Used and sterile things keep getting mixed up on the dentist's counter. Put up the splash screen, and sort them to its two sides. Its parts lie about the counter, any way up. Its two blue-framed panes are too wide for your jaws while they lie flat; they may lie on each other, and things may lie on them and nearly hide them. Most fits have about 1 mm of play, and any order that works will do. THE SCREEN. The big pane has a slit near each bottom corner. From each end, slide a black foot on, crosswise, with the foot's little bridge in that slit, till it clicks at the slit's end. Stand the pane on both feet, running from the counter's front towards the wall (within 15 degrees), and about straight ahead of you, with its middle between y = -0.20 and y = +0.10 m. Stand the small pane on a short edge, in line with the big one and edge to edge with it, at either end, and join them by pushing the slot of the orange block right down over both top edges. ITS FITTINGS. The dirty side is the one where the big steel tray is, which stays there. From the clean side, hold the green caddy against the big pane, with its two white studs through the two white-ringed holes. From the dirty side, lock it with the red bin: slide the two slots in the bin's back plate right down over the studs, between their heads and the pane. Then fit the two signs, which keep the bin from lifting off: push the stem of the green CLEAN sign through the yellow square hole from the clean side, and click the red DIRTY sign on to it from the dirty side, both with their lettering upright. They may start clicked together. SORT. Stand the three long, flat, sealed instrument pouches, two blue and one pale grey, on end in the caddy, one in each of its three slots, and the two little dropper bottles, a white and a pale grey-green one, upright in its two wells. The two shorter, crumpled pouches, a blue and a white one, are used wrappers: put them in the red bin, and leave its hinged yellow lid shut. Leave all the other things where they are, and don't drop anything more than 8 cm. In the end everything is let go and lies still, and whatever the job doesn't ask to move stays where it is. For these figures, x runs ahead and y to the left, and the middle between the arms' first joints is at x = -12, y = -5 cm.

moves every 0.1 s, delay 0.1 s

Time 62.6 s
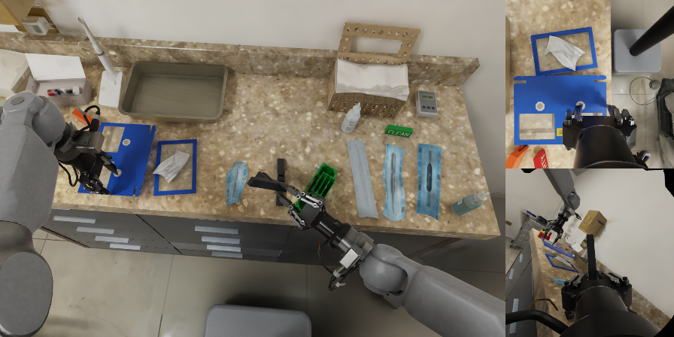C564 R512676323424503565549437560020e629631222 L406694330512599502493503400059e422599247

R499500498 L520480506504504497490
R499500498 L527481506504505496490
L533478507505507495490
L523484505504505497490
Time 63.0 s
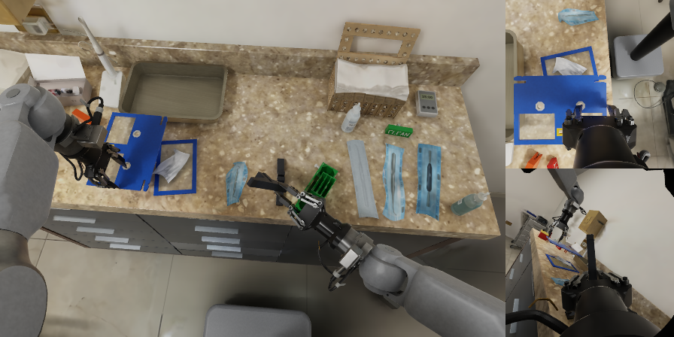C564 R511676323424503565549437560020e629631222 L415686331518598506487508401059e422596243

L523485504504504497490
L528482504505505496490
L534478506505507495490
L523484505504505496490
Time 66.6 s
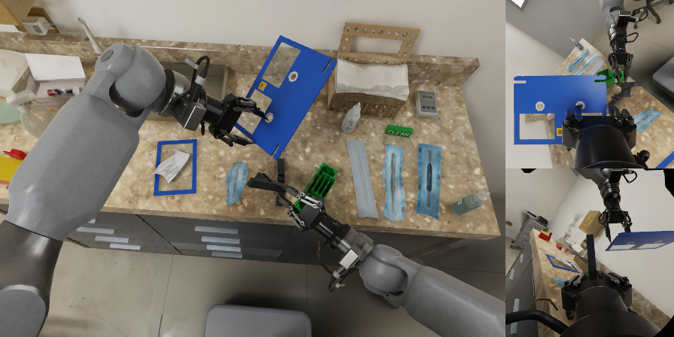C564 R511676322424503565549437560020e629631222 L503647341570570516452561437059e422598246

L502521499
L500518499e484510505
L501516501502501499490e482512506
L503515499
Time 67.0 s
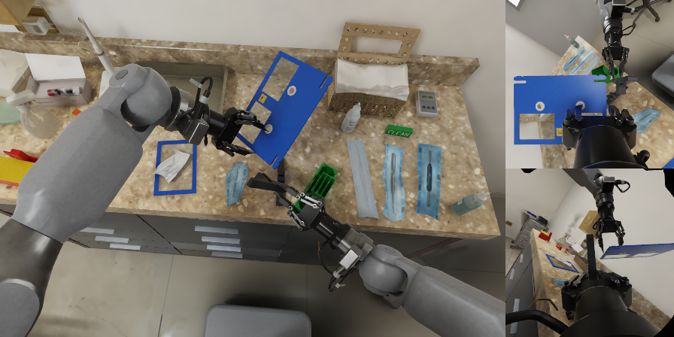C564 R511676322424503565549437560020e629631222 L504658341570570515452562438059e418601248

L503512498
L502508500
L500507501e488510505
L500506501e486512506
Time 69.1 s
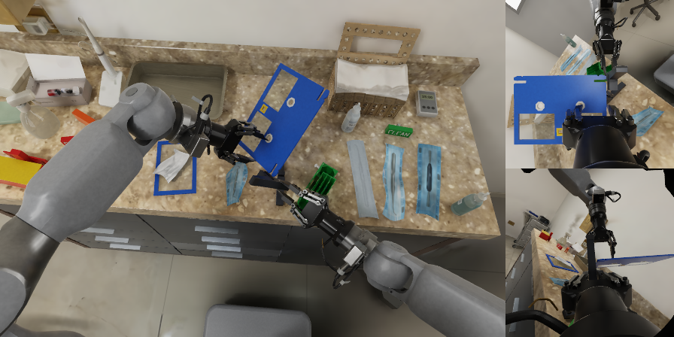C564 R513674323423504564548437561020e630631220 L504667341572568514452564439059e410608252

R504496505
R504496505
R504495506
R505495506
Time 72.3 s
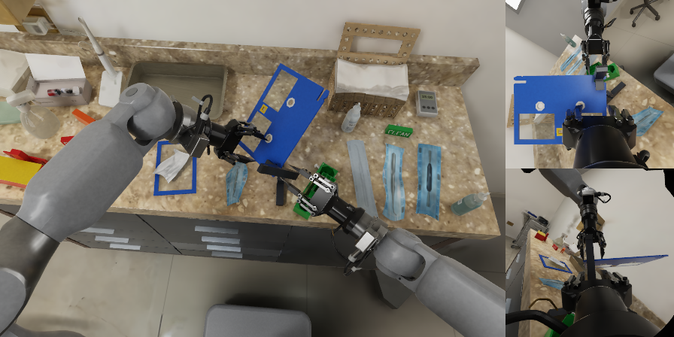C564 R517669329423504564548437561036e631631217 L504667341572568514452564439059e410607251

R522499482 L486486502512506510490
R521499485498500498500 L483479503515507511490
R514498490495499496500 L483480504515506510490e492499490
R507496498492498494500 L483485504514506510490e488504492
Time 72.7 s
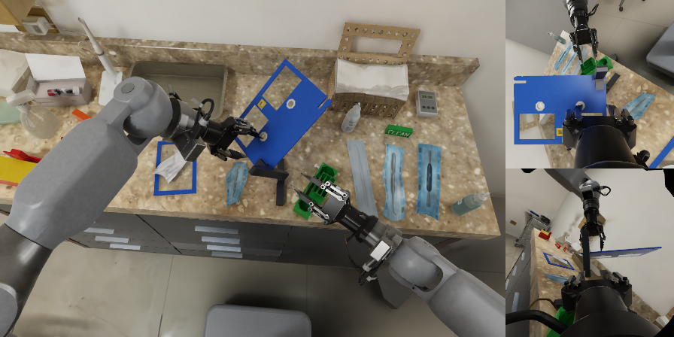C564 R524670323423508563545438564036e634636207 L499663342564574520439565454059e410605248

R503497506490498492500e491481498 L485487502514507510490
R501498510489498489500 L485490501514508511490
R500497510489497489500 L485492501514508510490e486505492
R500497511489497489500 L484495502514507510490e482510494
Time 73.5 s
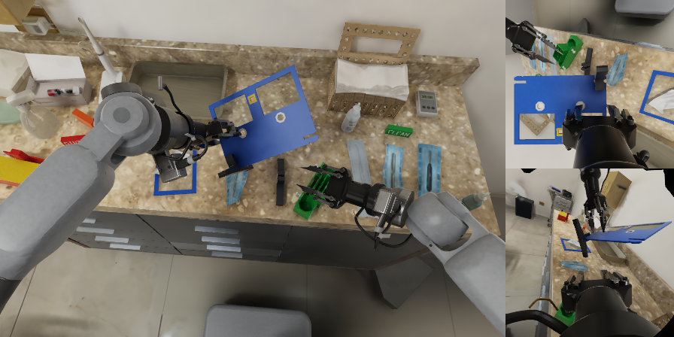C564 R524671327426549546524456586039e621615213 L484659344546579541415552495059e400609241

R500498512489497489500 L485498501514507510490e480516495
R500498512489497489500 L487498500514508510490
R500497513488498490500 L486500499513508511490
R499501512488498490500 L485498501514507511490
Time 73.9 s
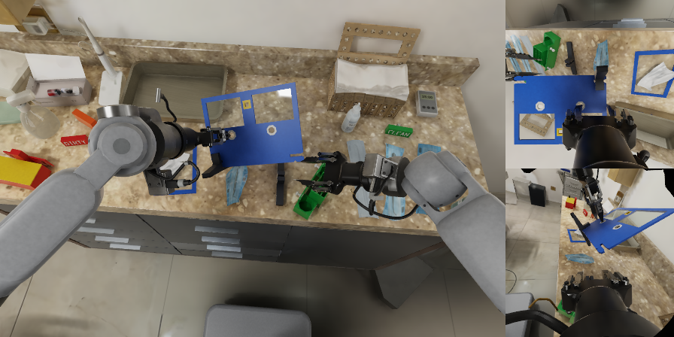C564 R524672330431565533515468594042e610606221 L478659345540577551409539512059e394613238

R499505513488498490500 L485498501514507510490
R499515512488497490500e471497536 L485499500514507510490
R499522513488497489500e472502539 L485498501514507510490
R499527511489498491500 L488499500512507509490
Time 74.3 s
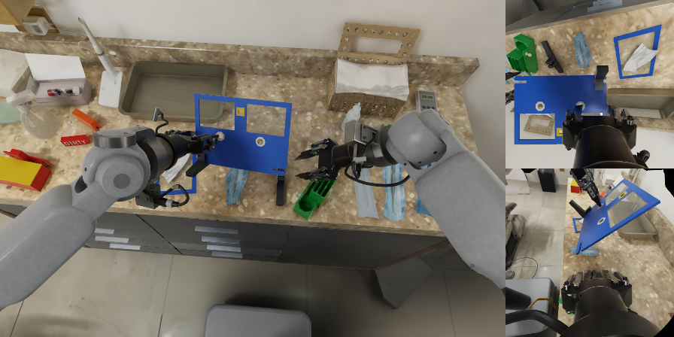C564 R524676333441579516507485599042e598602234 L471659347534571562406520527059e387619234

R498525509492499493500 L490499500510506507490
R500522507494499494500 L492499500508504505490
R499516505495499496500 L495499500505502504490e497499490
R499507503 L493499501507504506490e497500488
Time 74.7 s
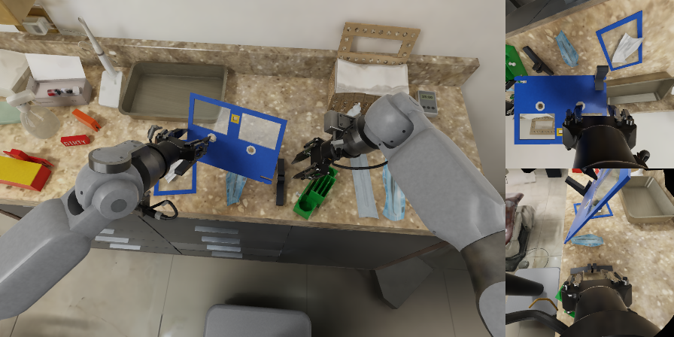C564 R524687336450587503503499600042e589605247 L466659347532564570407505538059e381626231

R500501502 L488497503510504508490
L488500502509504506490
L494500500505503503490
L495500500504502503490e500496489
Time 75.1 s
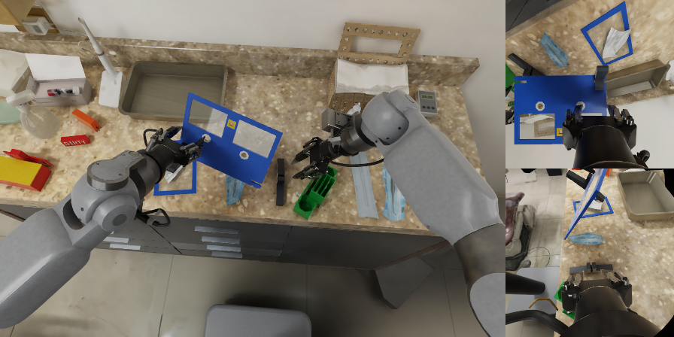C564 R524688337451587501503500600042e588605249 L463658348531559575410492543059e378628228

L494499501506502504490e501493487
L490499501507502505490
L491499502506502505490
L493498502505502504490e499500490
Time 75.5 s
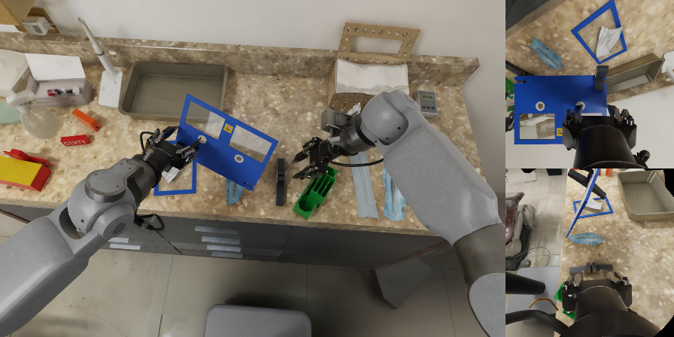C564 R524688337451587501503500600042e587605249 L460658348530555578412483545059e377629224

L497498501503501502490e501496492
L497498501
L499498501
L499497501
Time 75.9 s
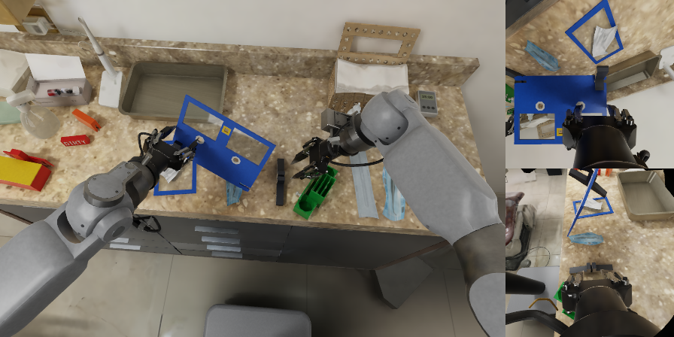C564 R524688337451587501503500600042e587605249 L459659348530553579414480546059e377629222

L499497501
L499498501
hold
hold
hold
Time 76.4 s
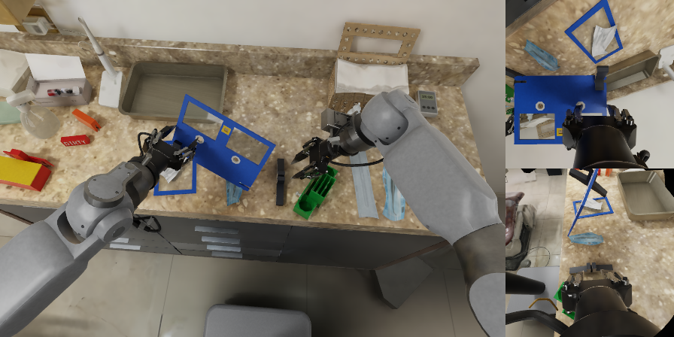C564 R524688337451587501503500600042e587605249 L459658348530553580413480546059e377629222

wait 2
R494510500
R490518500
R489521497
R491517497
R492512498
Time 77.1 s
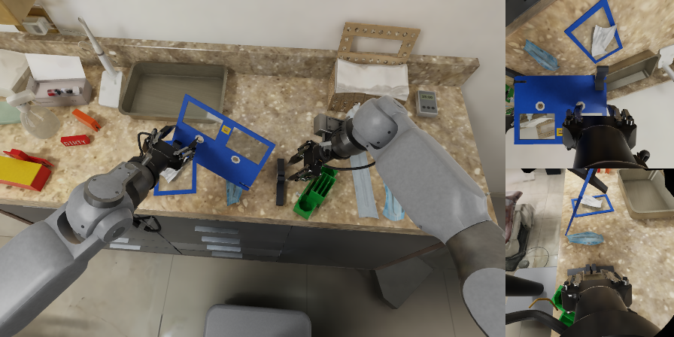C564 R521694337451587502504500600042e586606251 L459658348530553580413479546059e377629222

R494511498
R495510498
R495509498
R495508498e505505503
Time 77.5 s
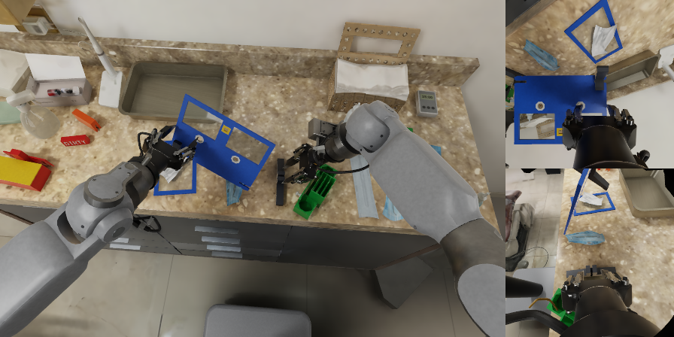C564 R519697337451587502504500600042e586607252 L459658348530553580413480546059e377629222

R495508498e505505503
R496508499
R498505499
R499503499500500500460
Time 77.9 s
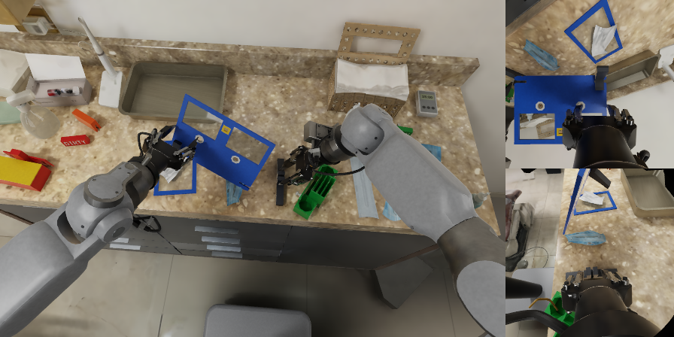C564 R517700337451587502503500600042e587608253 L459658348530553580413480546059e377629222

R499502499500500500460
R500501498500500500470
R500501499500500500474
R500501499500500500474
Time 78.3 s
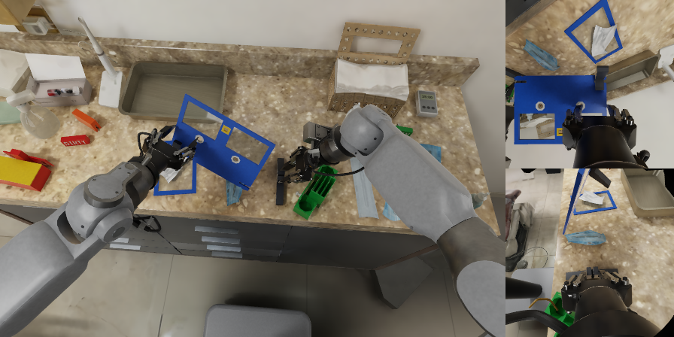C564 R517700337451587502504500600028e587608253 L459658348530553580413480546059e377629222

R500501499500500500474
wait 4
R500487499
R499472499 L499500500
R495468499498502502490
R492472497496505505490 Le506487492
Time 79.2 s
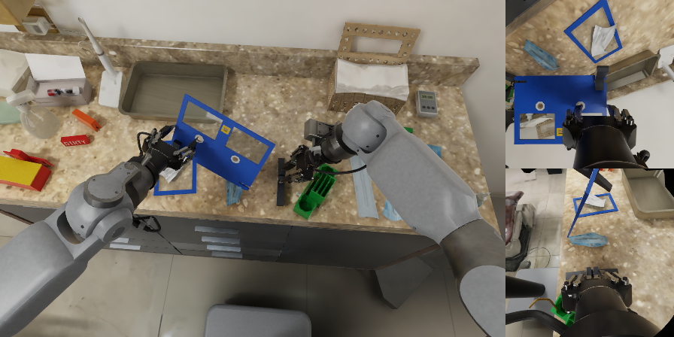C564 R516694335451587500504502600028e587607252 L459658348530552580413479546059e377628222

R490483492493508507490e510502496 Le509483490
R488486488491509508490
R485491485490510509490
R484493484489510510490
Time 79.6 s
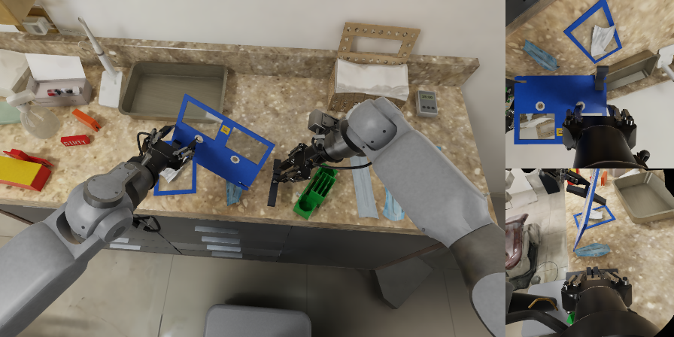C564 R511688331442581497515514598028e590607250 L459658348530552580414479546059e379625220

R487494484490509509490 Le511482490
R489495488492508507490 Le513479488
R490495490493506506490 L497499501
R495496494497503504490e493492495
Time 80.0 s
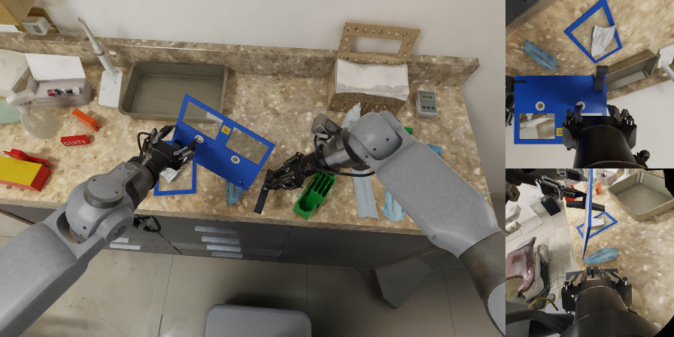C564 R506686326433574495524528593028e594608248 L459658348530553580414479546059e381621218

R497497496498503503490e490489494
R496498496497504502490 Le510485491
R496498496496504503490 Le512483490
R496497495496503503490 L498499500
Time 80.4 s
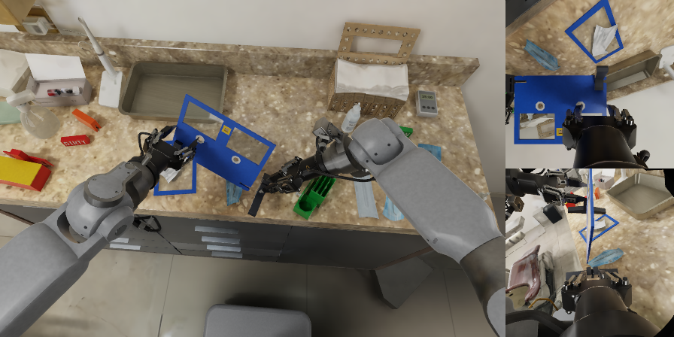C564 R503685323428569494527536589028e592606246 L459658348530553580414480546059e382619217

R496496496497503503490e493493495
R496496496497503503490e490490494
R498499498 Le509488492
Le509488493
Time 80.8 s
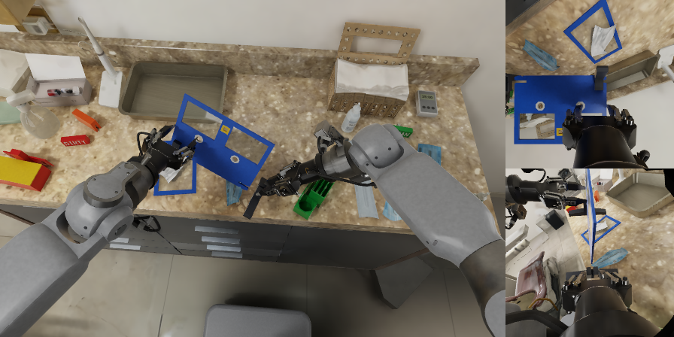C564 R502684321425566494529541586028e591604245 L459658348530553580413480546059e384617216

R500498501
R500498502
R500498502
R500498502
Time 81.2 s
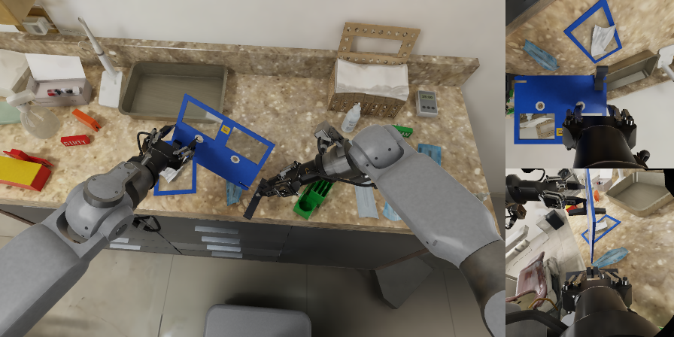C564 R502684321425566493529542586028e590604245 L459658348529553580413479546059e385615215

R500498501
hold
hold
hold
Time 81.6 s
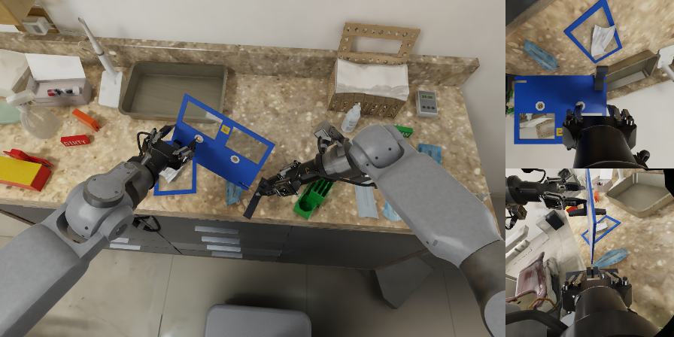C564 R502684321425566494529541586028e590604245 L459658348530553580413479546059e386614215

hold
R498500502
R496500503
R495500503500500501490
R494500503e489496503
R494500503e486495503
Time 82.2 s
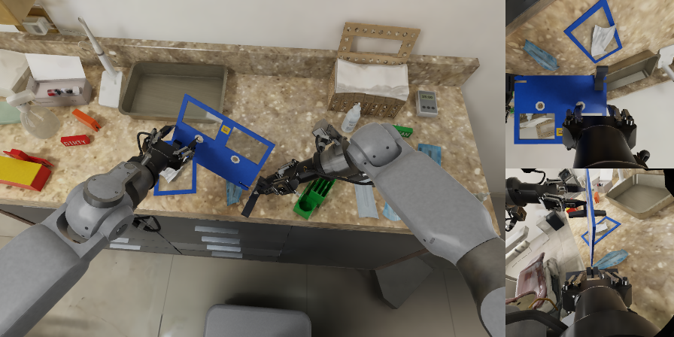C564 R500684322424565494529542586028e589604246 L459658348530553580413479546059e386614215

R495500503
R497499503
R496499503
R494499503
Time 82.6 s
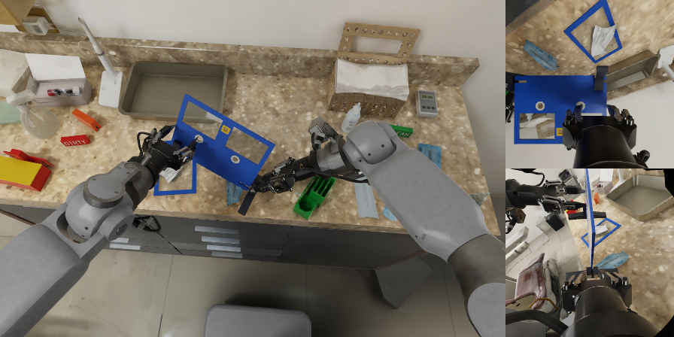C564 R498683324425565494529541586028e585602247 L459658348530553580413479546059e386614215

R495499502
R494498502
R494498503e491498502
R495499502e492498502
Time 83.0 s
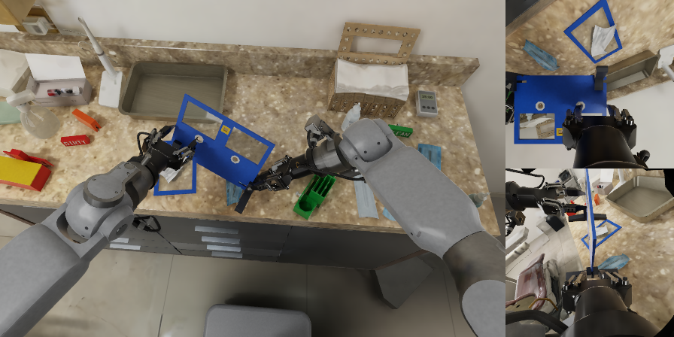C564 R496683324424565494529542586028e584602247 L459658348530553580413479546059e386614214

R496499503
R495498503
R495499502
R495498503
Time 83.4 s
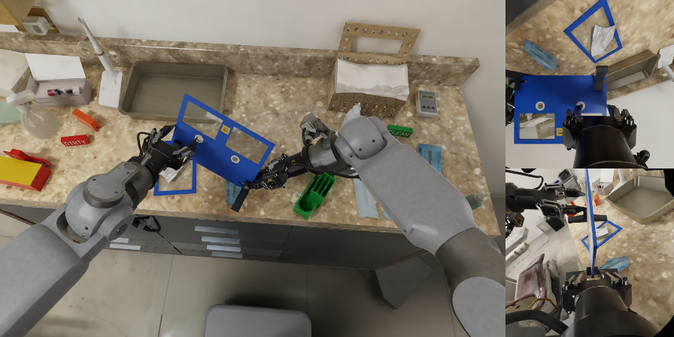C564 R494683325425566494529542586028e581602248 L459658348530552580413479546059e386614214

R493497503
R494497503
R494498503
R494498504
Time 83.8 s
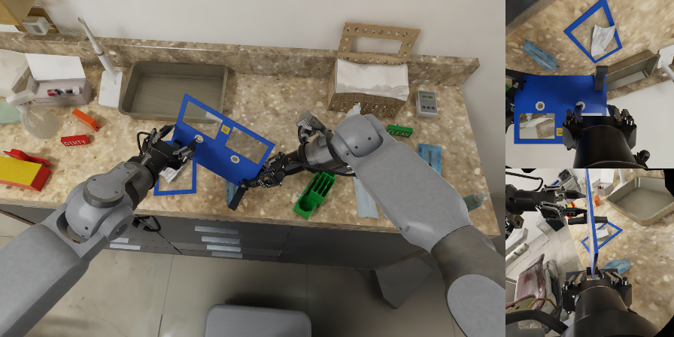C564 R492682326425565494529542586028e580602249 L459658348530552580413479546059e386614214

R495498503
R498499501
R498499501
hold
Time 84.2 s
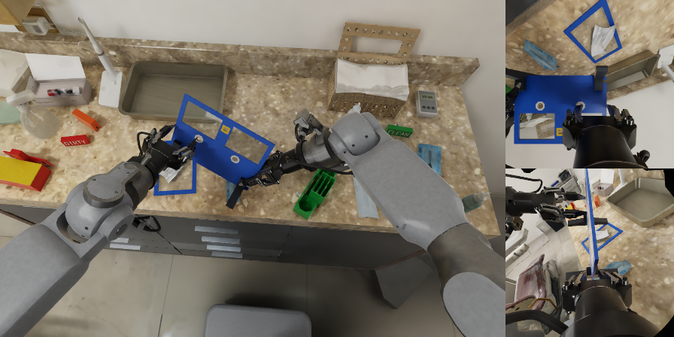C564 R491682327425565494529542586028e579602250 L458658348529552580413479545059e386614214

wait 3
R499499500500500500518
R499499500500500500518
R500500500500500500516
R502502500499500500505 L498499501
R502501499 L498499501
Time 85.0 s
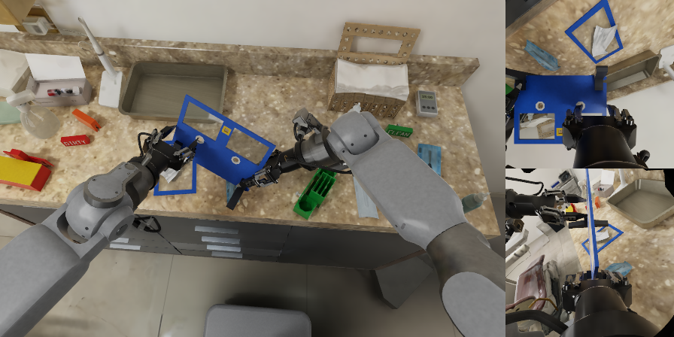C564 R490681327424565494529542586044e579602250 L459658348530553579414480546059e386614214

R502501500 L499499501
hold
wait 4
R511491501
R522481502
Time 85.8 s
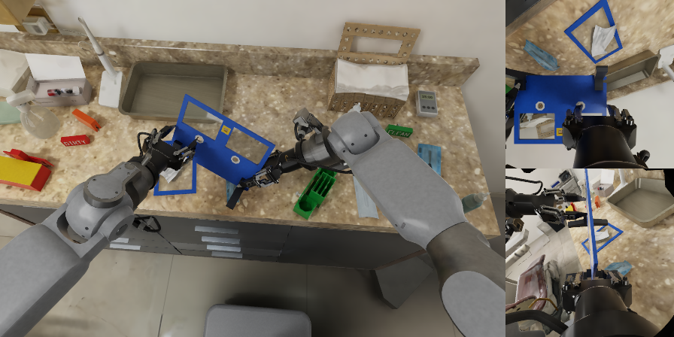C564 R491681327424565493529542586044e579602250 L459658348530553580413479546059e386614214

R531479504504502499500
R533484502507503498500
R522492498505501499500 Le505494496
R523498496506502499507 Le506492495
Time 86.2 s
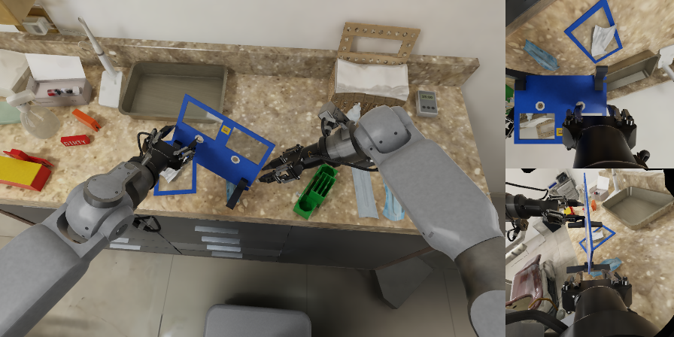C564 R502675328425567498531538587044e584600244 L459658348530553580413479546059e386614214

R530501495509503498507
R532500495509503497505
R530501494509503497515 L508502504500506497490
R532500494510504498514 L516504507500511495490
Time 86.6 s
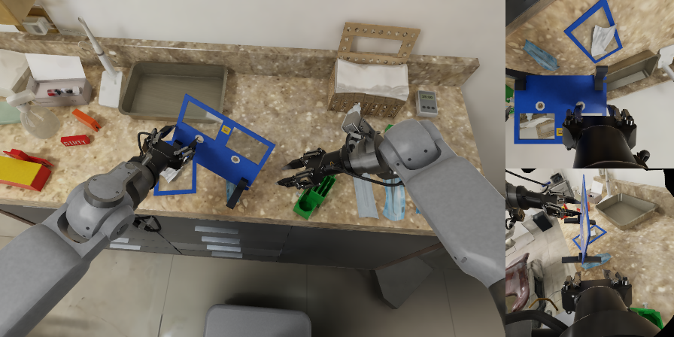C564 R515674327428569510536525590053e592599233 L460658348532552579414480547059e387613214

R532500494509504498509 L515506510500510495490e497506513
R530501494509504498515 L516505510500511495490
R532501494510505498513 L518505510500512495490
R531501494509505498509 L516506510500510495490
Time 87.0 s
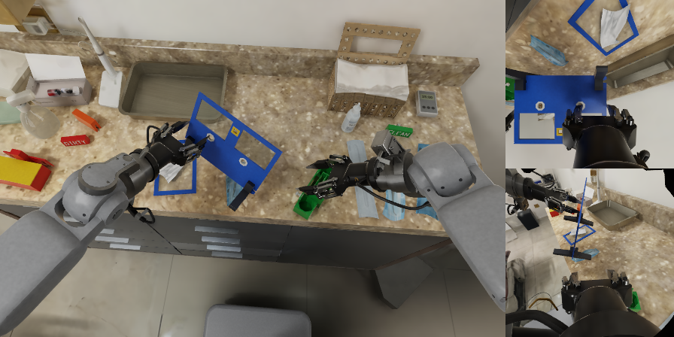C564 R530674326432569525543510590071e600599220 L467660352548549573422486561059e385616220

R528506494507504499509 L517507510500511495490
R529512494506505499508 L520507510500513494490
R525513495504504500506e522514480 L515506510500510495490
R519516495502503501500e521515487 L514506509500509496490
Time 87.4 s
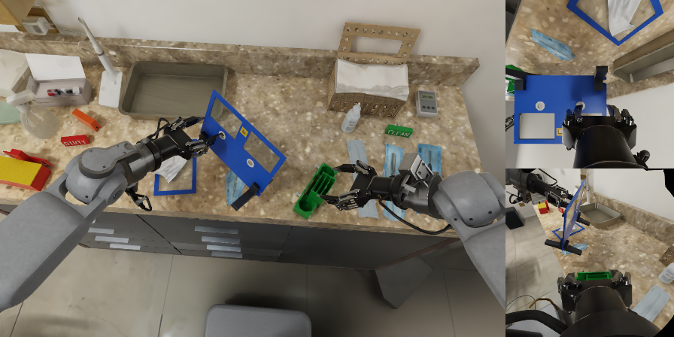C564 R543677325436567537550500587082e608602209 L474662356563544564432491573059e385618228

R517518497501504502500 L516505507500510497490
R514518496501503501500 L514505507500509497490
R511515496501502501500 L511504506500507497490
R506509497 L507504504500504499490
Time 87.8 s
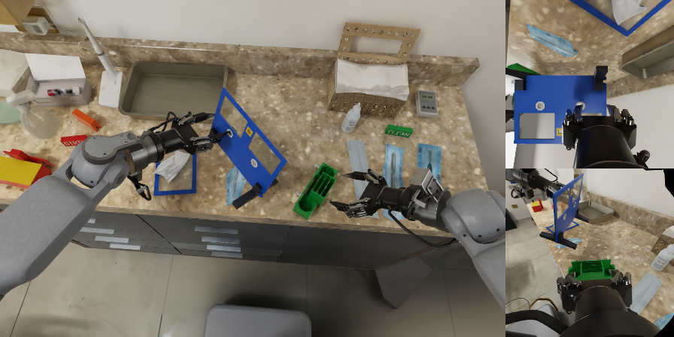C564 R550684324437566542554499584083e614607206 L479663359573541555442494581059e387620235

R502504498 L509504503500505499490
L511502503500506498490
L510504504500505498490
L509503503500505498490
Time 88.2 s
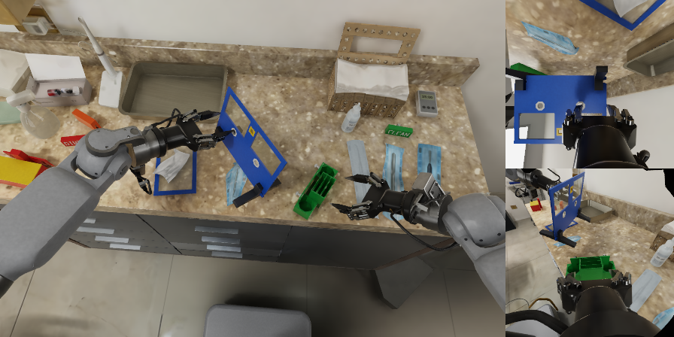C564 R552685323437565542555499584083e615608205 L482664360577539551447495584059e388620240

L509503502499505498490
L508503503500505498490
L509502503500505498490
L507503501500503499490
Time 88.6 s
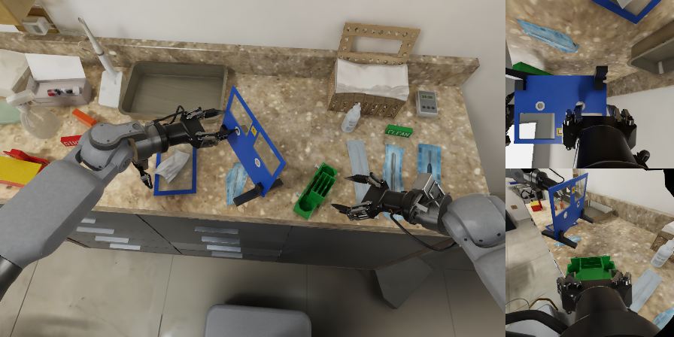C564 R551685323437565542554499584083e615608205 L485665362582536545453497588059e390621244

L504501500
L503501499
L503501498
L503500498
L503500498
L503500498
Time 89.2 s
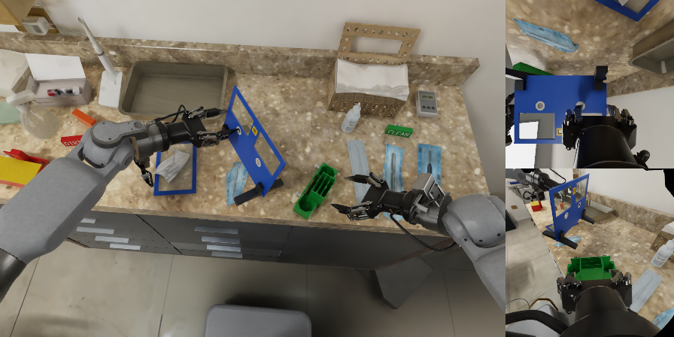C564 R551685323437565542554499584083e615608205 L485665362582536544454497589059e390622246

L502501499
hold
hold
hold
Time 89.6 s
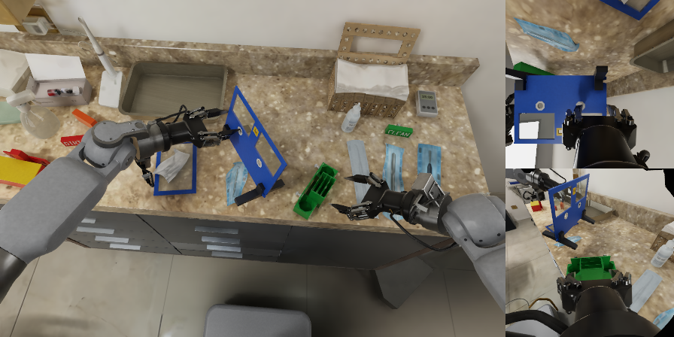C564 R551685323437565542554499584083e615608206 L486665362583536544454497589059e391622246

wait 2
R492507505
R487513509
R485515507
R488511505
R491508504
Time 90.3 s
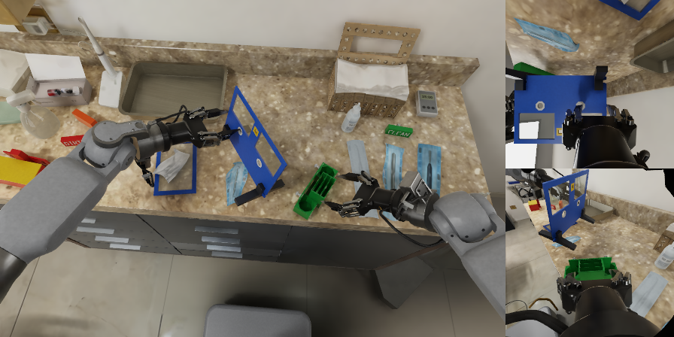C564 R547690326437565542555499584083e614608210 L486665362583536544454497589059e391622246

R493507503
R494506503
R494506503
R494505503
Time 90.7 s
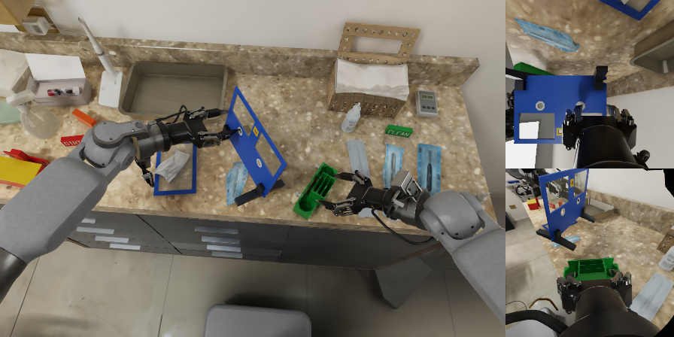C564 R545692328437565542555499584083e614608213 L486665362583536544454497589059e391622246

R494505503
R494505503
R496504502
R498501500499500500460
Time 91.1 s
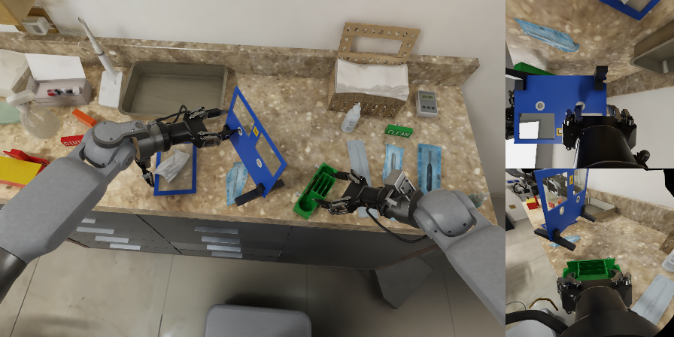C564 R543694329437565542555499584083e613608216 L486665362583536544454497589059e391622246

R499500500499501500460
R500500500500500500460
R500500500500500499460
R500500500500500500460
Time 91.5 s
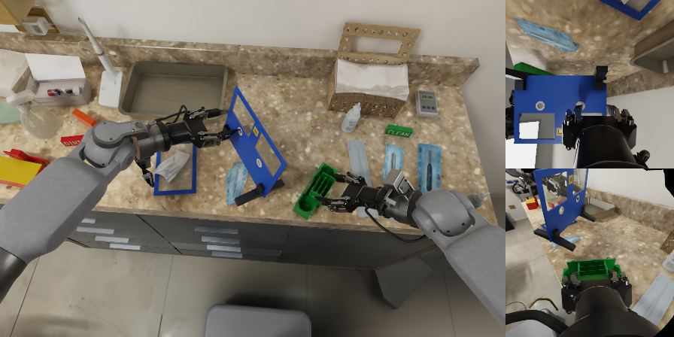C564 R542694329437565542555499584066e613608216 L486665362583536544454497589059e391622246

R500500500500500500460
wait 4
R500488501500499500490 L509505500500508497490
R500477502500498500490 L519510501500516494490
R502474508501493500490 L520516506499517493490
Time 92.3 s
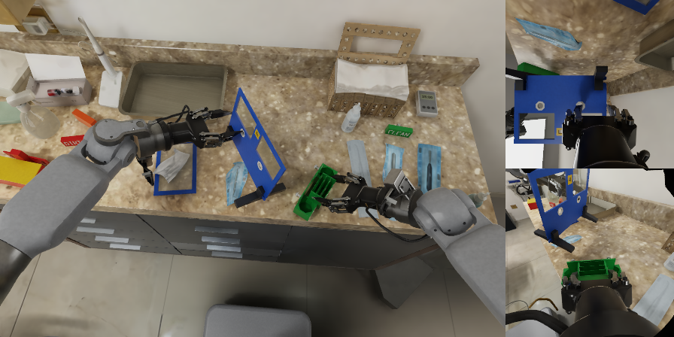C564 R542692328436566540554500584066e613607217 L489666361587533536462498593059e392623250

R503479512501489500490 L519515508500516493490
R506485516501487500490 L521514507500516492490
R505486517502486501490 L521514507500516492490
R506488518502485501490e498512534 L522514507500515493490
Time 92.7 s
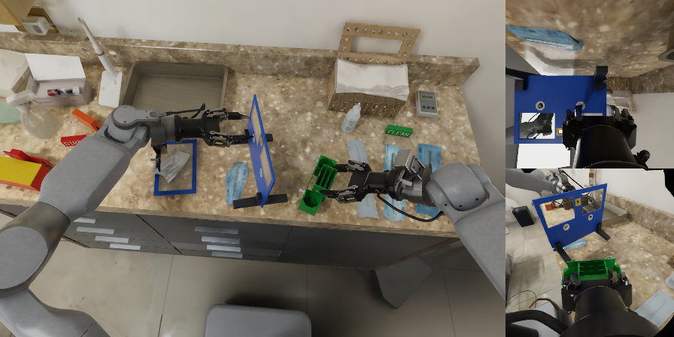C564 R542685331430565528538500593066e611608223 L499672361597523512488502599059e401632267

R506489517501484500490 L524512507501514494490
R506488519501485500490 L528510505501512495490
R505488519502485501490 L530509505500510495490
R504493514502492501490 L531506502500507496490
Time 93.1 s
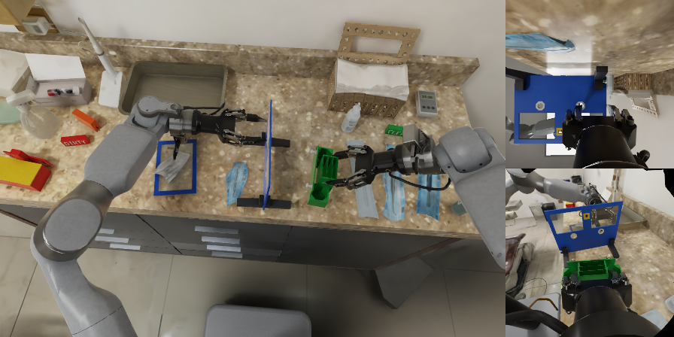C564 R544681335424564511514501599066e609612237 L510677362599515491509501600059e413644282

R503497509 L529505502500503498490
R500497502 L524502500500502499490e510510507
R499497501 L520500499e506509505
R499497501 L516499499
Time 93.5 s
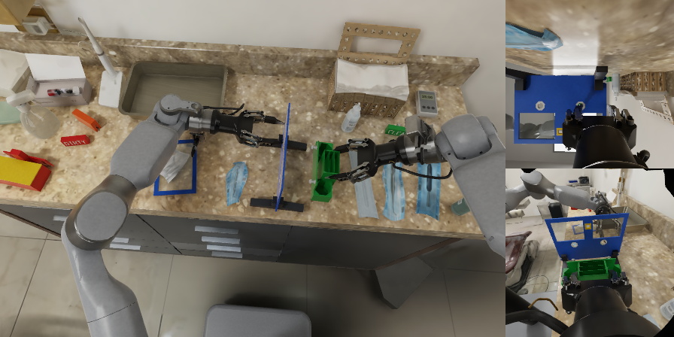C564 R545681337423564508510500599066e608614242 L520679362598512486514501599059e421649287

R500498501e504504500 L514499498
Re505505500 L512501498
L510500499500501499490
L509500499
